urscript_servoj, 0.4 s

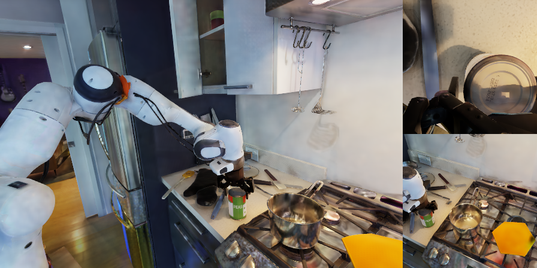R joints 24 42 -45 -105 57 137 110, 657 -184 89, 23 7 -97, 27 -96 -1, 85. Camera -2 -562 555, 75 62 -24, 62 -78 -7
servoj([0.4144, 0.7337, -0.7919, -1.8354, 0.9924, 2.3965, 1.9244])
rq_move(8)

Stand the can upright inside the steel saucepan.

servoj([0.4148, 0.7377, -0.7927, -1.8311, 0.9927, 2.3956, 1.9273])
rq_move(6)
